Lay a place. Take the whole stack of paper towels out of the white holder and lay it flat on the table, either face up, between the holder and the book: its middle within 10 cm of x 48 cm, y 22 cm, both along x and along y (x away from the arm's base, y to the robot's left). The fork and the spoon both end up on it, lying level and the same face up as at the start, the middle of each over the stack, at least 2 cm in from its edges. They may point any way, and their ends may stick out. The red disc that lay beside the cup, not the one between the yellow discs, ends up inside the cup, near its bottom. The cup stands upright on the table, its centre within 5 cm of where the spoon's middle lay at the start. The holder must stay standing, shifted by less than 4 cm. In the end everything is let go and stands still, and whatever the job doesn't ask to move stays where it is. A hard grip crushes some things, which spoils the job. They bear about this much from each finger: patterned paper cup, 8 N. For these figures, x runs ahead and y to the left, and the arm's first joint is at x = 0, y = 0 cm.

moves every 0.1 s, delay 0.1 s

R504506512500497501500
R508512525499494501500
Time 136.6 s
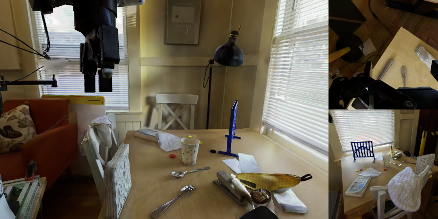C513 R468520333500599483439513578088e351450322

R512518537499491501500
R515522545499490502500
R516524547500490502500
R512518535501493502500
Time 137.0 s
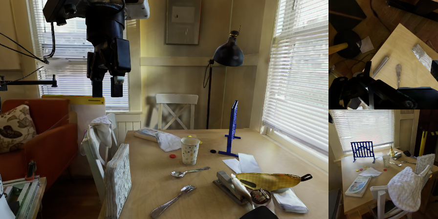C513 R471524342501598481432514572088e355448322

R512518535501494502500
R513517537501494501500
R515518543501492501500
R512514535501494501500
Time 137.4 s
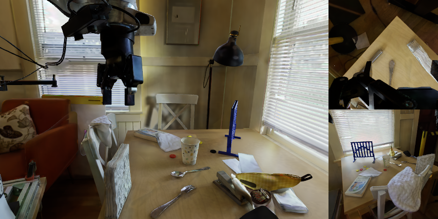C513 R474530351501598480426514566088e362445324

R513514537501494502500
R515515539501493502500
R517516544501492502500
R514513536501494502500
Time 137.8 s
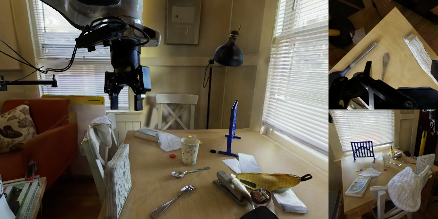C513 R477536361501598480420513559088e369443326

R515514538501494502500
R516515540501493502500
R517517545501491502500
R514513537501493502500
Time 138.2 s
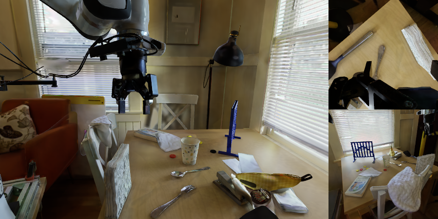C513 R480541371502598479416513553088e377441330

R514514538501493503500
R516515539501492503500
R517517544501491503500
R514514537501492503500
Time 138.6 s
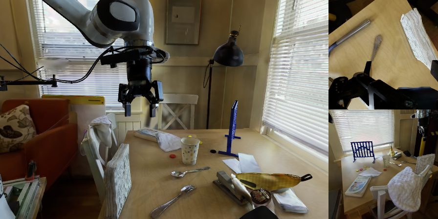C513 R483545381502598478412512546088e385440335

R515516539501492503500
R516516541501491503500
R517518545501490503500
R514514537501492503500
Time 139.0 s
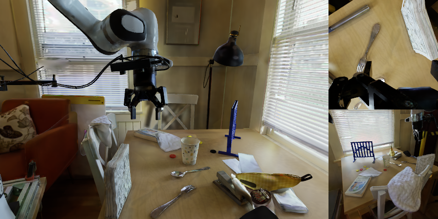C513 R486551391502597477408511538088e394440341

R515516538501491503461
R517516540501491503461
R518518544501489503465
R515514536500492502475
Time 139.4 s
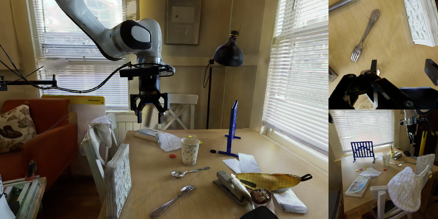C513 R489556401502597477405509530069e402441347

R516516538500491502485
R517517540500491502495
R520518544500489502500
R517515535500491501500
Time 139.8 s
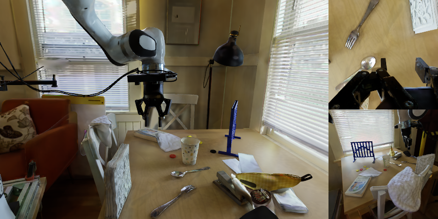C513 R491561411502597477403507523048e409444354

R519516536499491501500
R520517537499490501500
R522518542499488501500
R519514534499490500500
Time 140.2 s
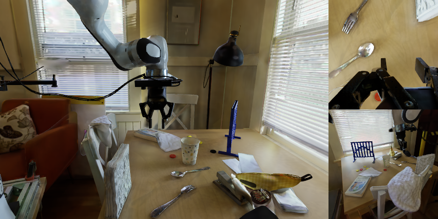C513 R494566421502597478401505515048e416448360

R519516536498490501500
R520517538498490501500
R521518542498489501500
R517514533498491501500
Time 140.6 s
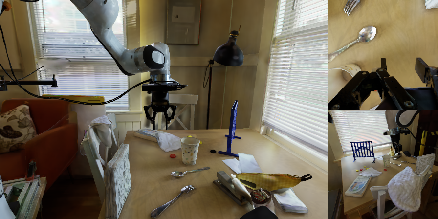C513 R498571431503597478400504506048e422453367

R517515533497491501500
R518516535497490502500
R519517539497489502500
R516513531497491502500
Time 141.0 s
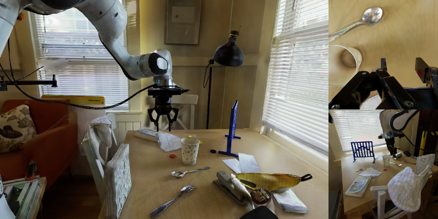C513 R501576442504598478400503497048e428460374

R517514533496491502500
R518515535496490502500
R519516540496489502500
R516513532497491501500
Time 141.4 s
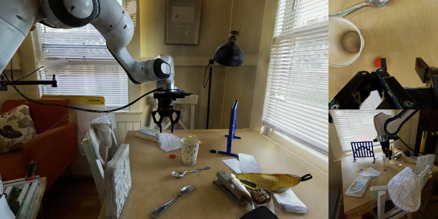C513 R504581451504597478401502489048e433468380

R515520526497492501500
R514524519497493501500
R513525516497493501500
R512523513497494501500
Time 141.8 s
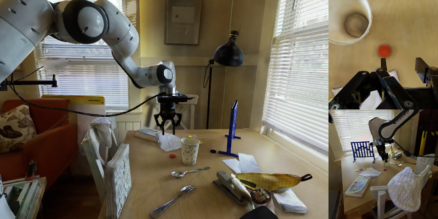C513 R507588459505597477402501482048e436476386

R510515510497495500500
R508511506497496500500
R506508502497497500500
R505507499498498500500
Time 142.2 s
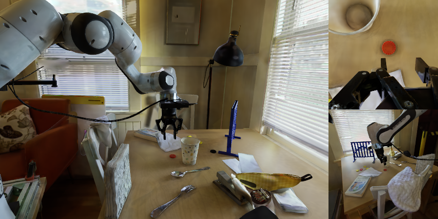C513 R509594462505597477402500478048e439482389

R505507498
R506507498
R507507498
R507508498
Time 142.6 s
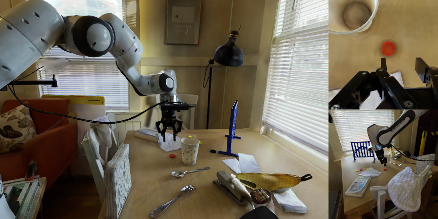C513 R508597461504597476402499478048e439484389

R508506498
R508504499
R508501501
R508500501
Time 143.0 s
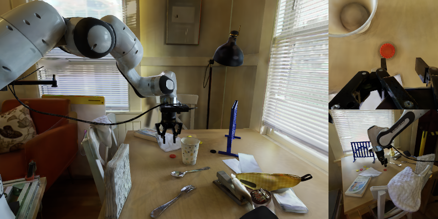C513 R508599460503597475402498478048e440485390

R508499502
R508499502
R507500502
R506501501
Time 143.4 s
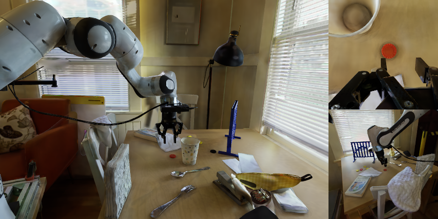C513 R509598460505597475403499478048e440485390

R503501501
hold
hold
hold
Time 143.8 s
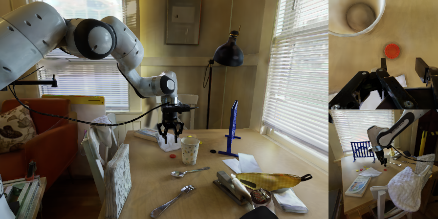C513 R510599461505597475403499477048e440485390

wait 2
R502511496503500501500
R504522493507500501500
R504523491507500502500
R502526487507501503500
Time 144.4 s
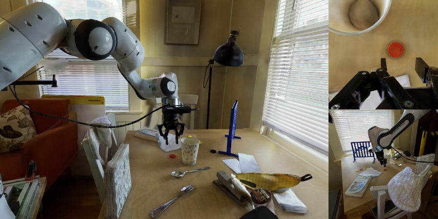C513 R512601461506597478403501476048e441486389

R498523489506501503500
R495520492507501504500
R492513496505501504500
R490511497504501504500
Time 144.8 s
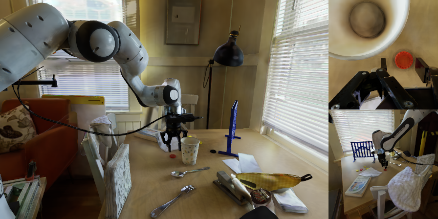C513 R515609457506598483403502476048e444487387

R490510499503501503500
R490510499503501503500
R490510499503501503500
R491508499503501503500
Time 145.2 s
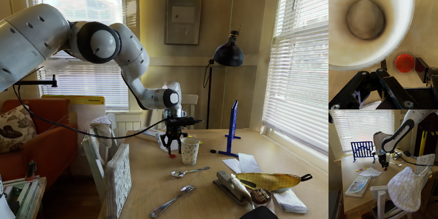C513 R515612457506599484403502476048e445488387

R492505498502502503500
R492504498502502503500
R492503499502502503500
R492503499502501503500
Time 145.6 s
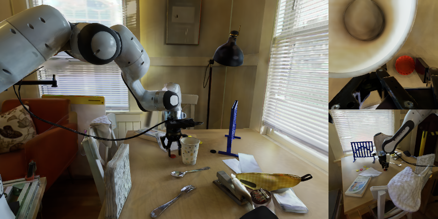C513 R515614457506599485403502476048e445489387

R492504499502501503500
R492504499502501503500
R492504499502502503500
R492504499502502503500
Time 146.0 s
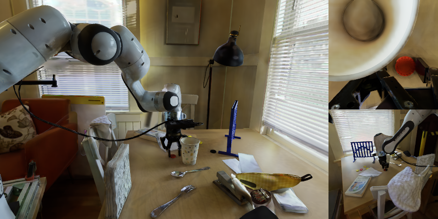C513 R515614456505599485403501475048e445489387

R493503500502502503500
R493502500502502502500
R493502500502502502500
R493502500502502502500
R492502500502502503500
R492502499502502503500
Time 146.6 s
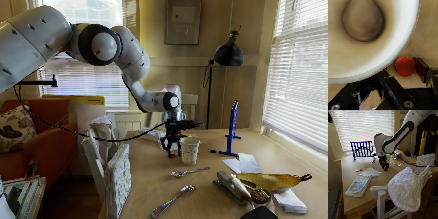C513 R515615456505599485403501476048e445489387

R493502499
R493501499
R493501499
R493501499
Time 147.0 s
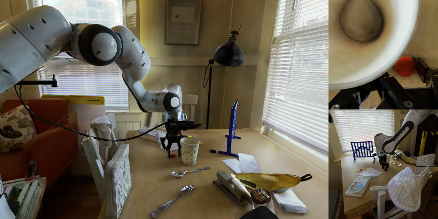C513 R514615456504599486403500477048e446489386

R493501499
R493501499
R494499499500499501460
R494497499500499501460
R494498498500500501460
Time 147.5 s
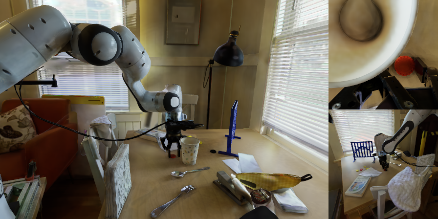C513 R514615457503599487403500477039e446489386

R497499497499500500466
R497498496499500500471
R497498496499500500471
R498484498499501500471
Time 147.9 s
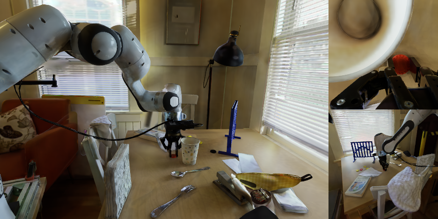C513 R513614457503599487403500477029e445488386

R499469501
R508447506501507500490
R516429510501512501490
R524417511501517501490
R528414513501520501490
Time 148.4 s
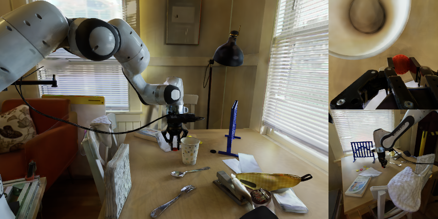C513 R516604460503599490402501482029e444486385

R530417515501521501490
R530422516501522501490
R530430512501524501490
R531438508502525501490
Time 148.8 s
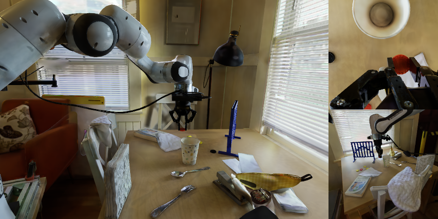C513 R525579465501600493400501501029e444484384

R526466491502527501490
R520491475503528501490
R511504474501521501490
R504514469500517500490
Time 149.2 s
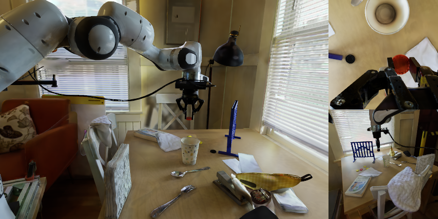C513 R533568463499600498403500524029e446485383

R496515469500514499490
R491513469500513499490
R489510469499512499490
R489504472499510500490
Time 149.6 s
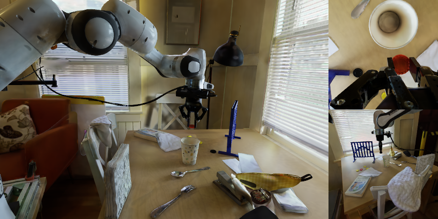C513 R535576456499600500407499536029e447482379

R490501475499508499490
R491499479499507499490
R492498482499507499490
R493498484499506499490
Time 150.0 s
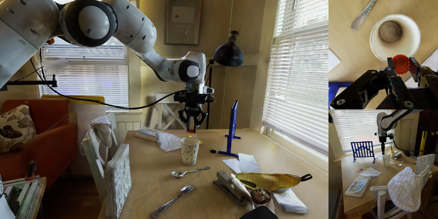C513 R533579451499600500409499541029e446478377

R494497485499506499490
R495497486499506499490
R495497486499506500490
R496496488499505500490
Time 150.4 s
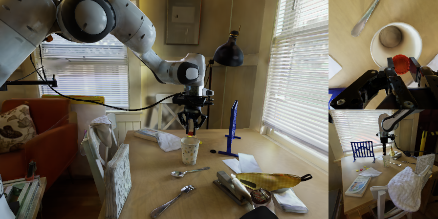C513 R533581448499600501410499544029e445476375

R497495490499504499490
R497493493499503499490
R497492495499503499490
R497491495499503499490
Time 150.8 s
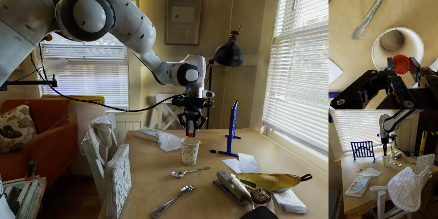C513 R532582446499600501411499545029e445475375

R497491496499503499490
R498492496
R498494497
R498497499
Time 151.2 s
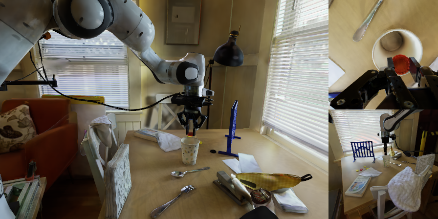C513 R532580445500600501412500547029e444474374

hold
R499502501
R500502501
R501502500
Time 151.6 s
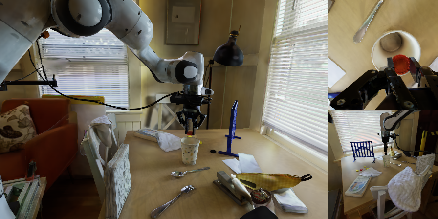C513 R531580445500600500412500547029e443473374

R502501500
R502501501
R502501501
R501501501
R501501501
R501501501
R501501501
R501501501
R501501501
R501501501
R501501501
R501501501
R502501501
R502500502
R502500502
R502499502
R501500501
hold
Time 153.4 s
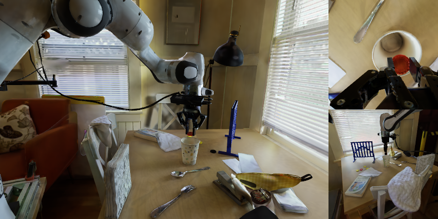C513 R532580445500600500412500548029e443473374

R500513500
R500524499
R500525499
R500527498
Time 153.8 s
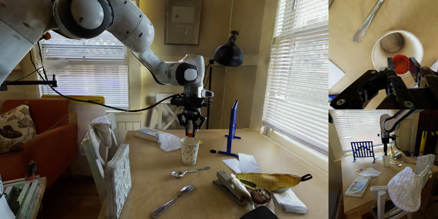C513 R532583445500600500412500548029e444475375

R500524498
R500520498
R500516497
R500513497
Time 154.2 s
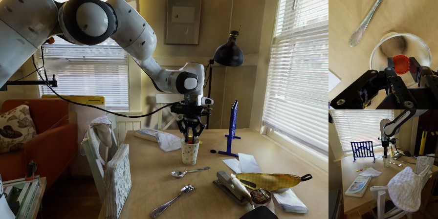C513 R532591445499600500412499548029e446478376

R501510497
R501509497
R501509497
R501509497
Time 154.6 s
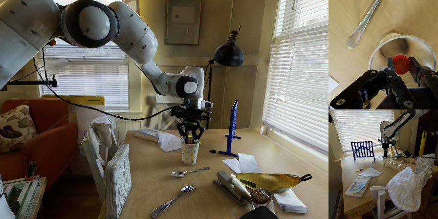C513 R532594446499600500412499548029e447480376

R501508497
R501506497
R501503497
R501501497499499499514
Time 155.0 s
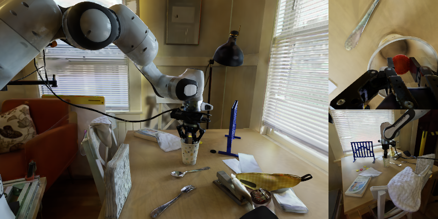C513 R531597446499600501412499548029e447481377

R501500497499499499509
R501499497499499499509
R501499497
R500499497
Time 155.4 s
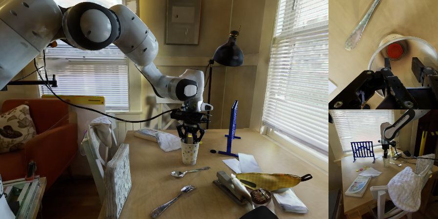C513 R532597445499600501412499548038e448481377

R500499497
R500499498
R499499498
R499499498
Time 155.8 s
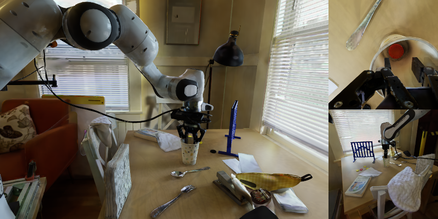C513 R532597445500600500412499547038e448481377

hold
R498499499
R498499499
R498499499
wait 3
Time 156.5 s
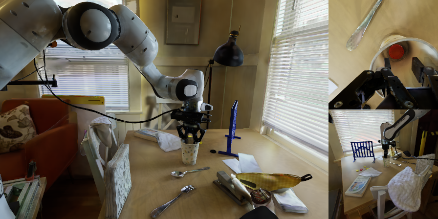C513 R532597445500600500412500547038e447481377

hold
hold
hold
hold
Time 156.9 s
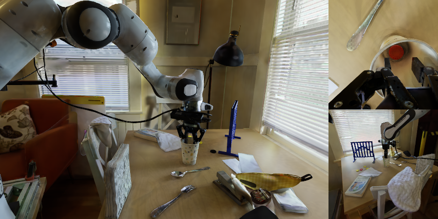C513 R532597445500600500412500547038e447480376

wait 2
R500485501
R500470501
R497449498
R491433493
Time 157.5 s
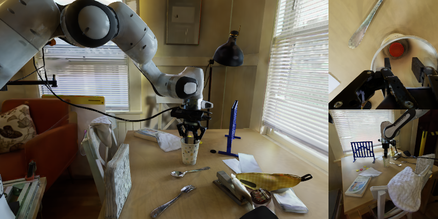C513 R533593445501600501412501547038e446478376

R478441482499498502500
R466454474499497503500
R457470467499495504500
R461484470499496505500
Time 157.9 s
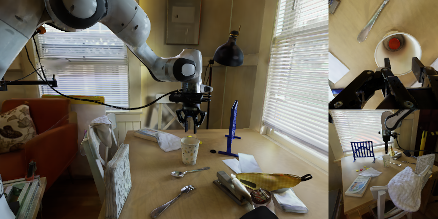C513 R530576442504600500411503546038e440468372

R461487470500495504500
R461487472501495503500
R459485471502494503500
R465486477503496502500
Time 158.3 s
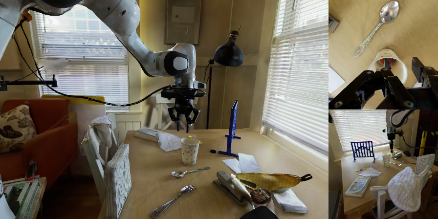C513 R521572433501600497409502541038e433459366

R465483477503496502500
R463482476504495502500
R461481475504495502500
R467484480504496502500
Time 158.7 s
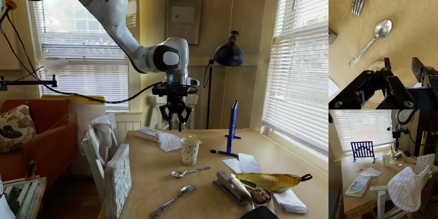C513 R512568424501600497407502537038e425452360

R466483479503496501525
R465482478503495501525
R462481476503494501520
R468483481503495501511
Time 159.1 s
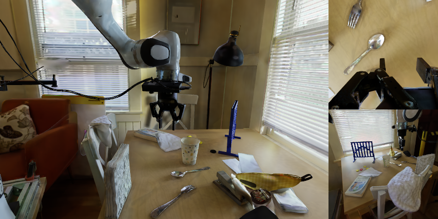C513 R503564417501600497406502533056e416446354

R468482480504496501500
R467482479504495501500
R464481476504495501500
R470483480503496500500
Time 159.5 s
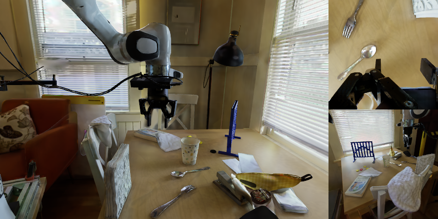C513 R494560409500600498404501529062e405442349

R469481479503496500500
R467480478503495501500
R464479475503495501500
R470481478502496501500
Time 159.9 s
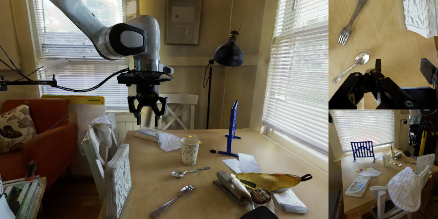C513 R485557402501600498403501524062e394440343

R468480476502495502500
R465478475502495502500
R462477473502495503500
R468479478502496502500
